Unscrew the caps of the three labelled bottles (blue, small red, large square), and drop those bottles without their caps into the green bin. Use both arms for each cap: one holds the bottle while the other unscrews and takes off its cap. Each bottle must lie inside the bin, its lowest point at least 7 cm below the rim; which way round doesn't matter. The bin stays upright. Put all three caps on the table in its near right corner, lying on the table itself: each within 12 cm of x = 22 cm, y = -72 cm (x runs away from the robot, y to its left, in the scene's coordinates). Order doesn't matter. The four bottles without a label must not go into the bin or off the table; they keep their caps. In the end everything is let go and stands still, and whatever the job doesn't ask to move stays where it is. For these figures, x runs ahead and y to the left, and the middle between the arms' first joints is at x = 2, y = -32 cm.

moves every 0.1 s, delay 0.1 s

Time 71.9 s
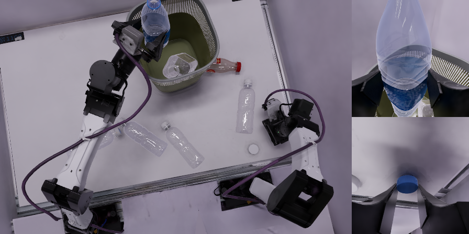C585 R596755252500600502590499544031 L485664326555487582583500444066

R500504491496501502490 L497507508
R499504491496500502490 L499501504
R499502493 L500495499
R499500496 L500492498
R499500498 L500494498
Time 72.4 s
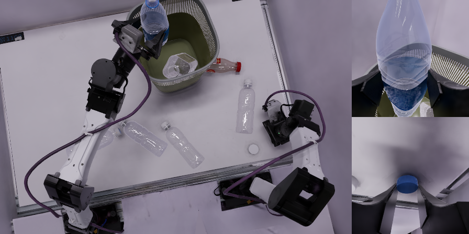C585 R597756251499600500590501544031 L484667329554486583583499445066

R499500498 L500496498
R499499498 L500496498
R499499498 L500496498
L500496498
L500496498
L500497498
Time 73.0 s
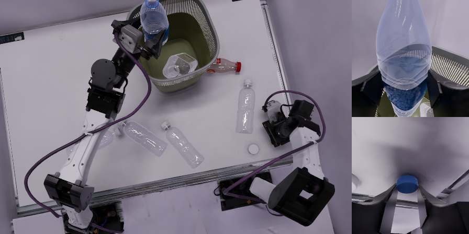C585 R596756250498600499590502544031 L484666329554486583584499445066

L500496498
L500497498
R500500501501501500517 L500497498500500500520
R500500501501501500517 L500497498500500500520
R500500501501500500515 L500497498500500500517
L500497498
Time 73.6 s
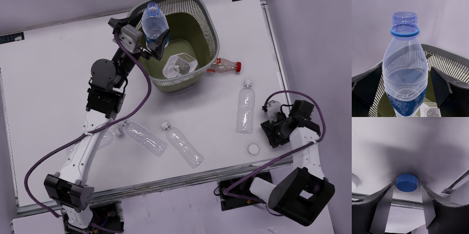C585 R596756250498600499590502544047 L484666329554486583584499445085

L500497498
L500497498
L500497498
L500497498
L501496498
